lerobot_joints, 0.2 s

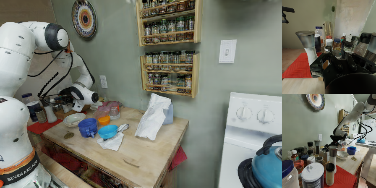R joints 9 33 17 -122 100 116 23, 449 457 125, -8 98 -19, 100 8 0, 42. Camera -80 -617 512, 78 53 -35, 53 -84 -9
{"j1.pos": 9.2, "j2.pos": 32.7, "j3.pos": 17.3, "j4.pos": -121.9, "j5.pos": 99.8, "j6.pos": 116.1, "j7.pos": 23.2, "grip.pos": 48}

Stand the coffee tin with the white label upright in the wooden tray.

{"j1.pos": 9.3, "j2.pos": 32.9, "j3.pos": 17.3, "j4.pos": -121.9, "j5.pos": 99.8, "j6.pos": 116.1, "j7.pos": 23.0, "grip.pos": 72}
